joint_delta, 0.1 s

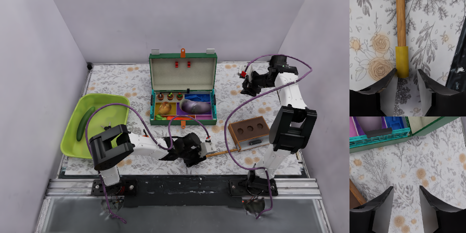R joints -11 101 88 -54 -47 -82, 416 -283 190, 40 65 -64, 92 -27 30, 38. L joints -69 100 47 3 7 6, 129 -64 18, 13 -63 -76, -98 -21 1, 31. Camera -209 11 972, 51 3 -86, 1 -100 -3

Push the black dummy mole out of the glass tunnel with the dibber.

R500500500500500500499 L508493493542508501501
